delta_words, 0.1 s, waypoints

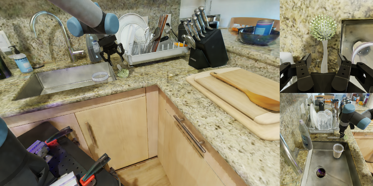R -152 280 784, 26 96 8, -92 27 -30, 55. Camera 509, -3 54 84, 100 6 0

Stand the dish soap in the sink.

R up 8 away 2 tipaway 0 close 1
